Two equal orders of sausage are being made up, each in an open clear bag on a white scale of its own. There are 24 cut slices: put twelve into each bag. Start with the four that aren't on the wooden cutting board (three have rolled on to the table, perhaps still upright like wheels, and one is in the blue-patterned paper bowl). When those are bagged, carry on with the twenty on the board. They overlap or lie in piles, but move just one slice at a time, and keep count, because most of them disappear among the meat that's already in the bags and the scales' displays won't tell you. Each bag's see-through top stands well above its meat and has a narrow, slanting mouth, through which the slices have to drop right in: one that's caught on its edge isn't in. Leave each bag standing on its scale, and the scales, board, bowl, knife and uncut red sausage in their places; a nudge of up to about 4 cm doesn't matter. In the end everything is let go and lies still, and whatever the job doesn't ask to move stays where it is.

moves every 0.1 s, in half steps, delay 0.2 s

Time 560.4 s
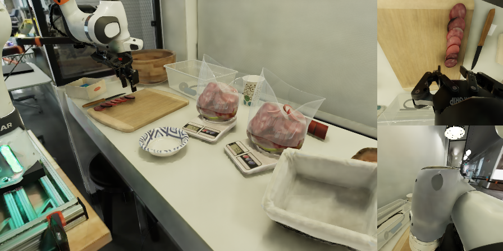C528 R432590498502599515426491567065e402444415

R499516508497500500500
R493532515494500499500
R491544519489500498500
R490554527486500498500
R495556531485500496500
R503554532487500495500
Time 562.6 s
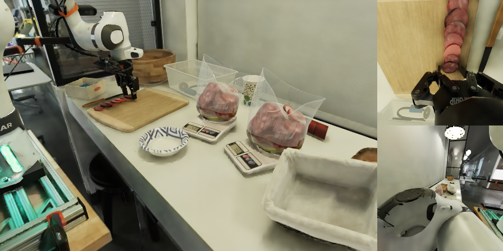C528 R430601501504600503426500567065e400452425

R498496497
R498496497
R498496497
R498496497
R498496497
R498496497
R498496497
R498498497
R498498497
R497500495
R497500495
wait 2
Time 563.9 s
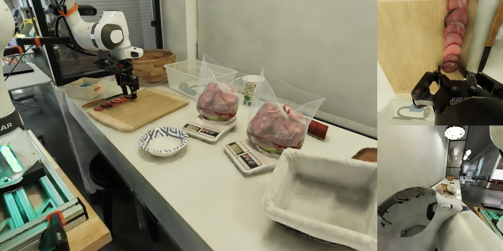C528 R430601501504600503426500568065e399452425

hold
hold
R500500503500500500460
R501500502500500500460
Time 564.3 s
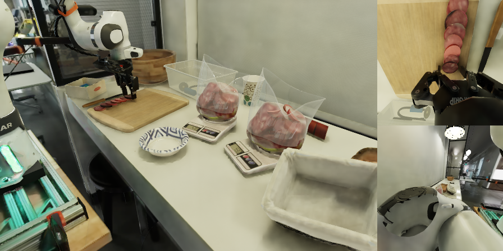C528 R430601501503600503426500568065e399451424

R504484499504500499460
R507468495508500501460
R531442478517500500460
R554420459526500502460
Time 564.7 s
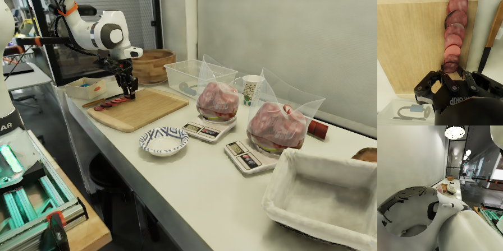C528 R430600501503600504426500568047e400451423

R573414444522498499460
R581412431514496500490
R564430442509496499490
R542448458506496498490
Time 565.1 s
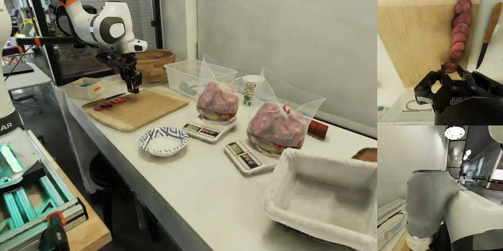C528 R437591496502599512428493569047e403445415

R515472477
R500490490
R495498496
hold
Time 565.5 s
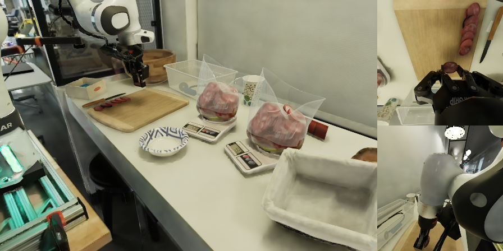C528 R445582490503599515428492569047e404439407

hold
hold
hold
hold
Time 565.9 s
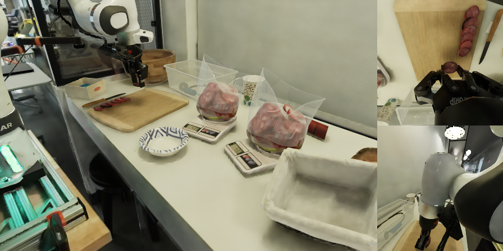C528 R444583489503599515427492568047e404439406

hold
hold
hold
hold
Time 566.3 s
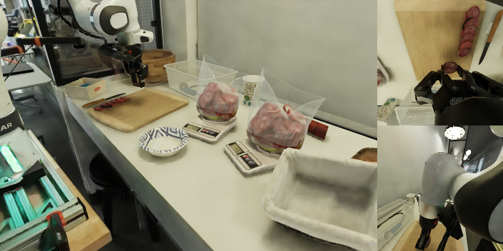C528 R444583489503599515427492567047e404439406

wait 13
R515480452
R530458400500498503490
R549432341499494506490
R555412297500490510490
R558400295499488513490
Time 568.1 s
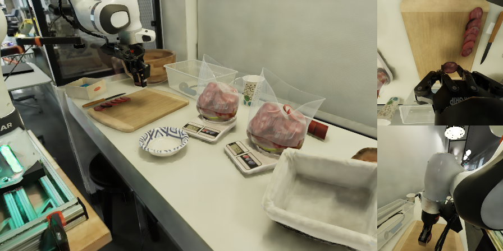C528 R448581484502599515426492567047e404437402

R556396309502484516490
R563396340503482518490
R575400364503482518490
R595406391503482518490
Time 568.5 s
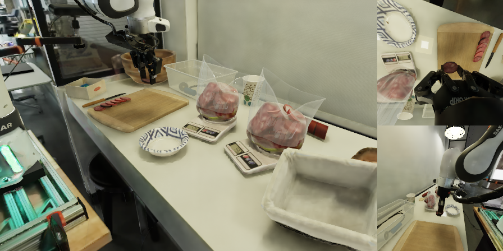C528 R462568456496599514423488563047e401430383

R615408414501480519490
R639412444500480517490
R657416463497482517490
R670426488496484515490
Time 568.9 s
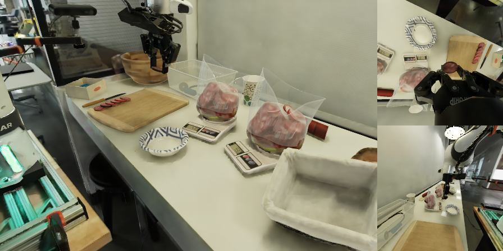C528 R476552438487598517420479556047e399428372

R677440505494486516490
R677462522492490513490
R675480533491492509490
R665516543490494507490
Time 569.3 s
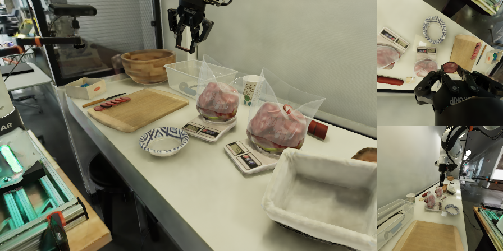C528 R498537434480596518417474549047e408430377

R653544546492496506490
R629582544492498506490
R607608537492498506490
R560636526493498505490
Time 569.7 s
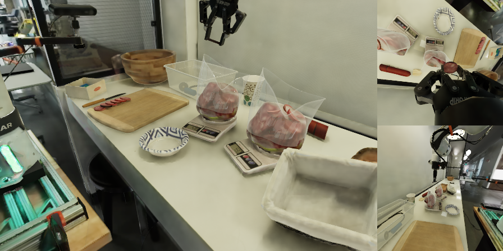C528 R519535439478596517416473548047e423439389

R520654515493498505490
R493644515
R479628515
R475592517
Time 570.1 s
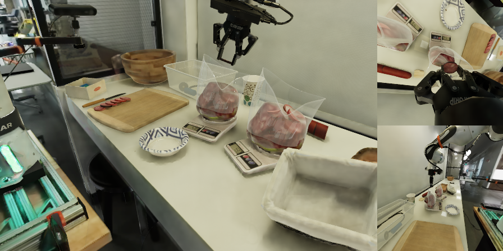C528 R527552442476596514417472547047e434450397

R476560515
R487526509
R497506502
R500502500500502497514
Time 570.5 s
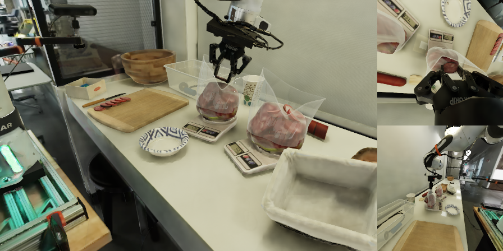C528 R524565444475596513417472547047e436453400

R500502500500502497512
R499506498499502498512
R499508498499502498505
R498510497
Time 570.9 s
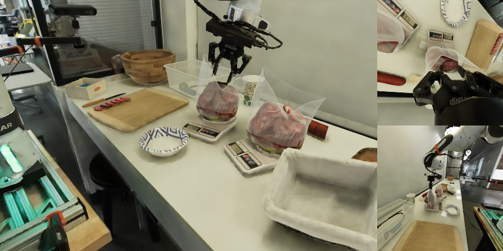C528 R524564444475596514416472547057e436453400

R498510497
R496508498
R496506501
R497502502
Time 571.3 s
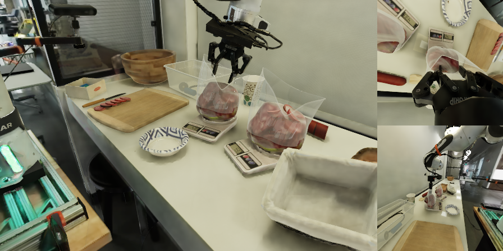C528 R524565444476596514416472547059e436453400

hold
hold
hold
hold
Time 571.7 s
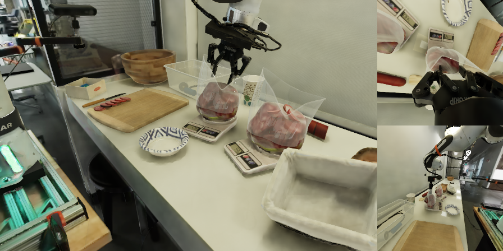C528 R524566444476596514416472547059e436453400

hold
hold
hold
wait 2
R511450488
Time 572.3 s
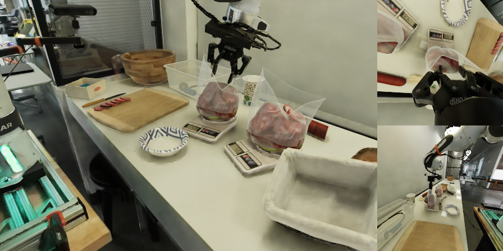C528 R524565444476596514417473548059e436452400

R524400478
R509362479
R493342480
R427384497
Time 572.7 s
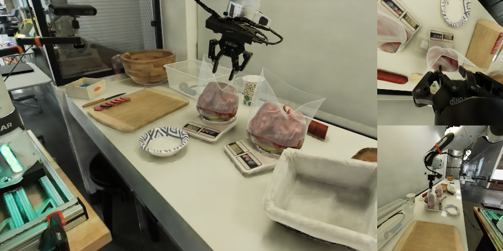C528 R525562444477596513416473548059e435451399

R370432513500500503500
R318482526498504501500
R289510534499506498500
R302538535500508493500
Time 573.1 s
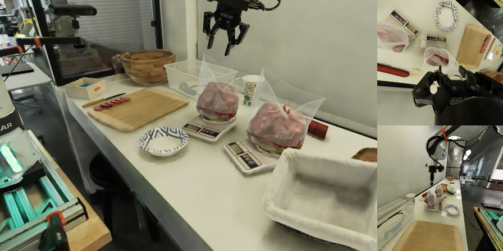C528 R517542444477596514417473549059e425442392

R324552531501510492500
R338578534502514489500
R345598541501516487500
R348604551501518487500
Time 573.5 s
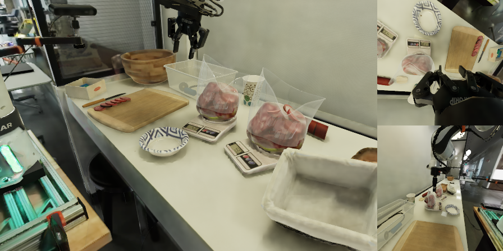C528 R492546451480597514418475551059e411433386

R352600561501518487500
R359590570502518486505
R367584579504520488505
R377582589502520489507
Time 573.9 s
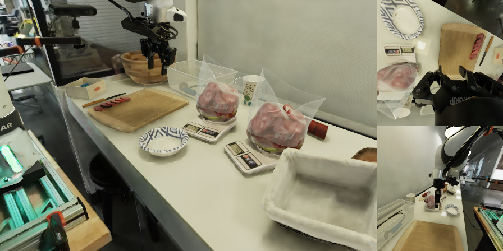C528 R466563461489598515420482558059e403431385

R386586598503518490500
R397594607500516493500
R403600612499514496500
R418598612498510497500
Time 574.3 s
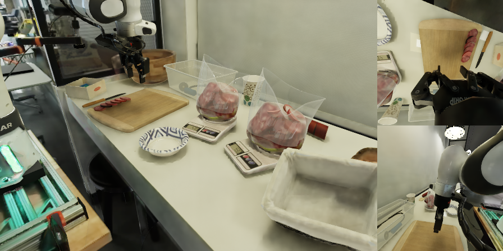C528 R444574474497598517424486563066e400432392

R431594617499506498500
R458576600
R480562583
R511538546
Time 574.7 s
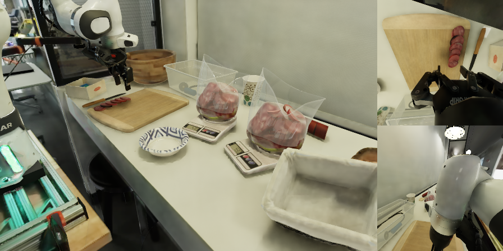C528 R427585488499598518426487566066e399437405

R531518520
R535508507
R533506506
R527506508
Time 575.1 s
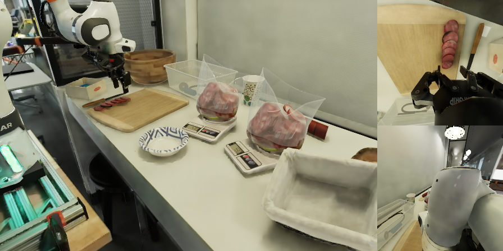C528 R424590494499598518426487566066e399441412

R523506508
R521506509
R521506509
R519506506
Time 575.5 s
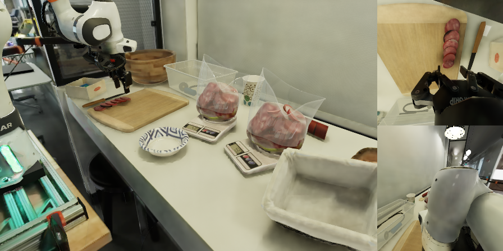C528 R425590494499598518427487567066e399441412

R513508505
R506510501
R500508500
R497504500
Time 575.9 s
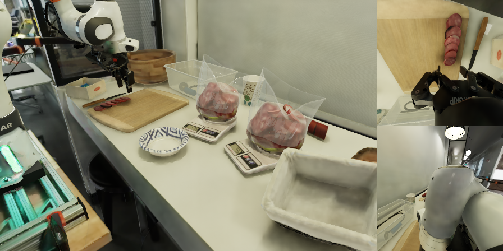C528 R428589495500598519427487568066e400442412

hold
hold
hold
hold
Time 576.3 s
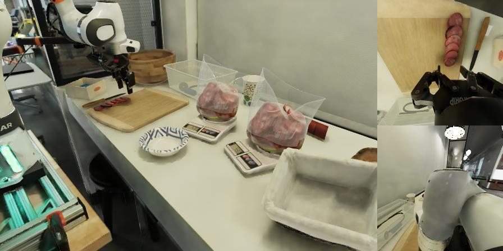C528 R428591495499598517427488567066e400443413

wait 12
R499500496
R499502496
R499502496
R494516502494500499500
R490530507492500499500
R489544512484500499500
R489554520482502498500
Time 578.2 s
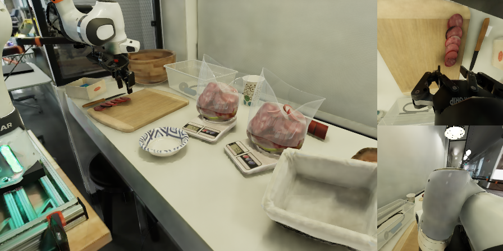C528 R427591494499599516426488567066e400443414

R496556525480502497500
R502556528480502497500
R508546526485504496500
R512538524490504497500
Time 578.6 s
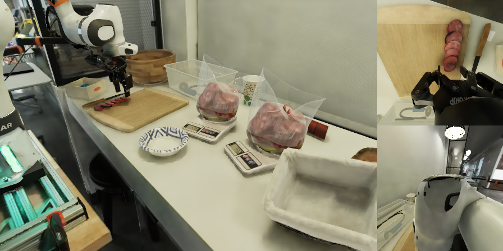C528 R425594494498600509425493566066e398444416

R512530521495504496500
R510524517496504498500
R509518516
R507516517
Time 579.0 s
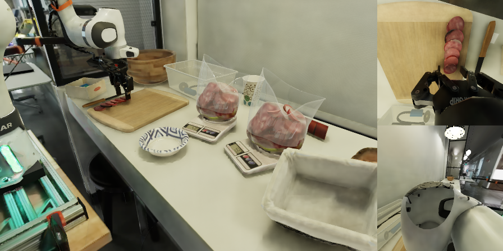C528 R425598495499600503425497566066e397447420

R507516517
R506516515
R506516513
R504514509
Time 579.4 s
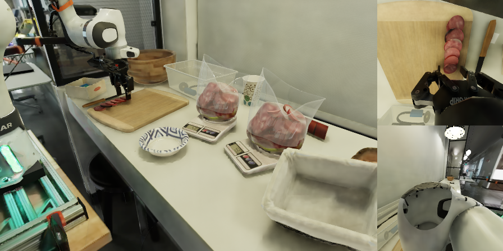C528 R425599495499600503426497567066e397448421

R502508506
R502502503
hold
R499496498
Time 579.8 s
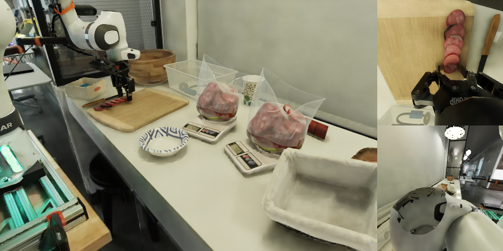C528 R426601497500600502426499568066e397450423

R499496498
R498496497
R499496496
R498496497
R498496497
R498496497
R498496497
R498496497
R498496497
R499496496
R499496496
R499498496
R499500496
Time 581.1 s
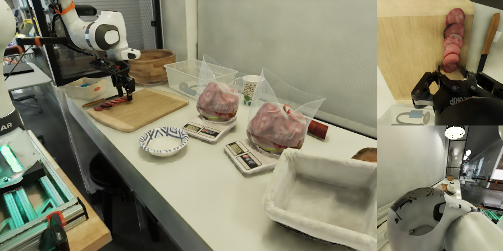C528 R426601497500600502426498568066e397450423

R499500496
hold
hold
hold
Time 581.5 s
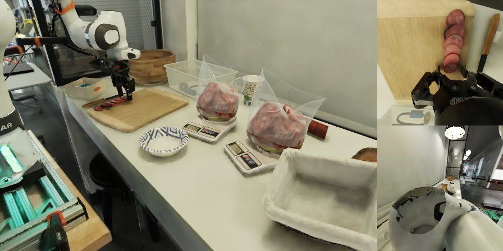C528 R426601497500600502427498568066e397450423

R500500503502500499460
R500500503502500499460
R502484499504500499460
R505468497507500500460
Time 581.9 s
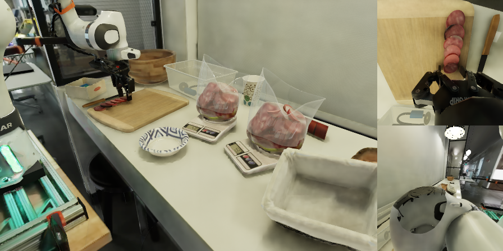C528 R426600496500600502426498568057e397449423

R529442479517500500460
R554422462526500502460
R571414445523500501460
R579412432516500501490
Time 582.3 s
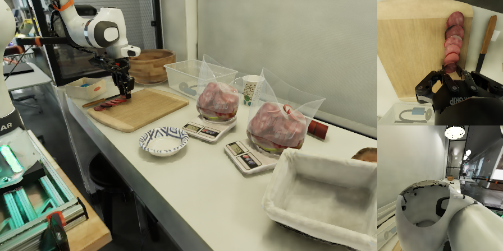C528 R428597496500600505427496568042e398447419

R560428443510498500490
R536448460506498501490
R511472478
R499488491
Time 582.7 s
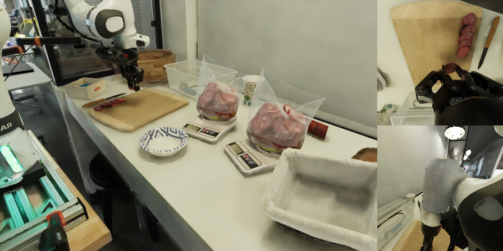C528 R440585487500599513427492568042e402439408

R496498498
hold
hold
hold
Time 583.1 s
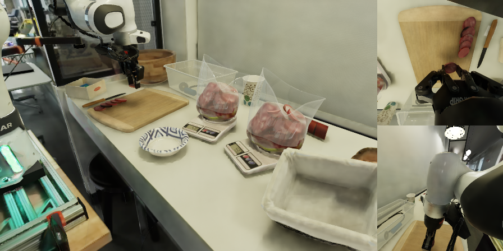C528 R441582485500599513427491568042e402437404

hold
hold
R501500504
R501500504
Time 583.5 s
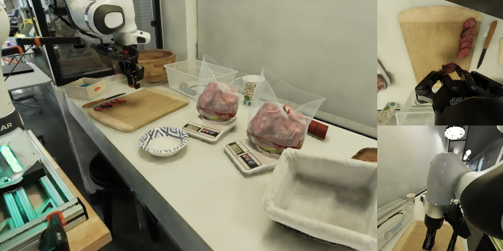C528 R440582485499599513426491567042e402437404

R502500503
R502500503
R502500503
R502500503
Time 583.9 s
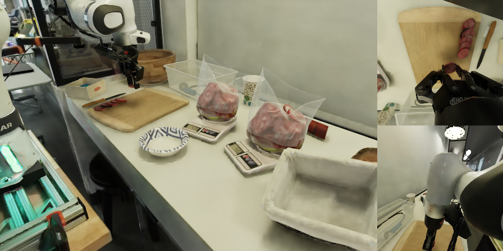C528 R440582485499599513426490567042e401437404

R502500503
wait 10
R519484447
R539466396501498502490
R561442337502496506490
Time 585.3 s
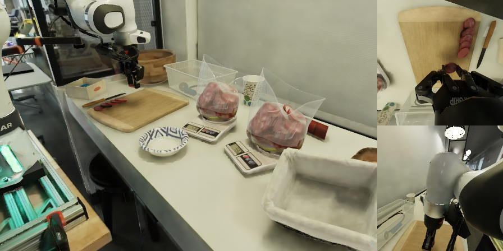C528 R440582485499599513426490567042e402437403

R571418296503492508490
R578402295505490511490
R574396310506486513490
R582398342508484514490
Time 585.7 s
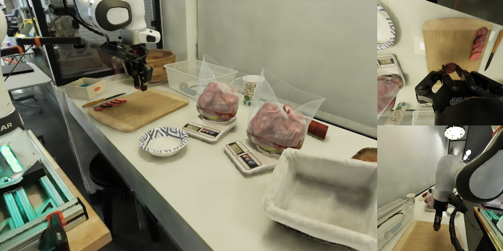C528 R452578466496599511425490566042e402433394

R593404368508482514490
R614410395506482513490
R635414417504482512490
R657418448501482512490
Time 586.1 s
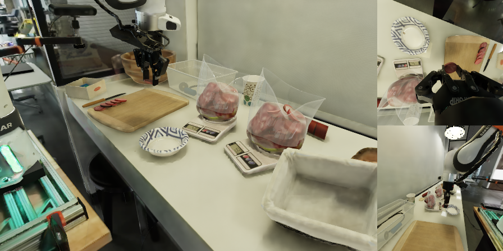C528 R467564442487598514422481560042e401428376

R672424469500484510490
R683438498497486510490
R689450518496490508490
R687472537495492506490
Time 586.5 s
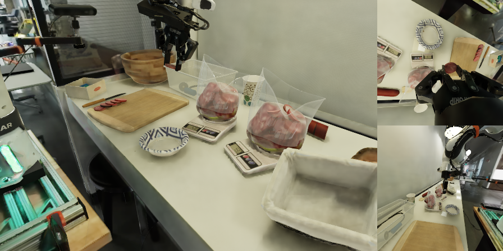C528 R488549432480596517419474553042e405430376

R687488547493496505490
R671528551494496502490
R656560551494498502490
R611594539
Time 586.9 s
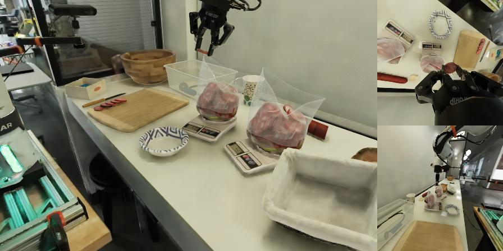C528 R509541436477596517418472550042e417436387

R574614529
R524624517
R491622511
R483590510
